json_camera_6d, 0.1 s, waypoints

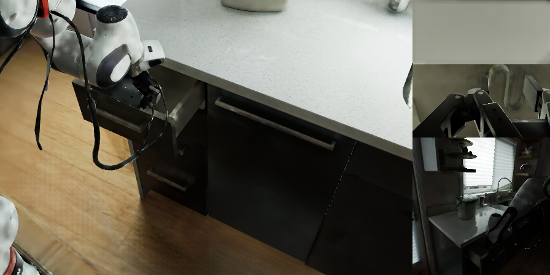R -177 -102 1251, 8 49 87, -88 -37 30, 40. Camera 783, 0 -63 -78
{"arm": {"position": [-0.177, -0.102, 1.251], "rotation": [-0.468, 0.788, -0.401, -0.880, -0.372, 0.296], "gripper": 0.040}}

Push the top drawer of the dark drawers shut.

{"arm": {"position": [-0.179, -0.142, 1.192], "rotation": [-0.474, 0.783, -0.403, -0.876, -0.374, 0.304], "gripper": 0.040}}
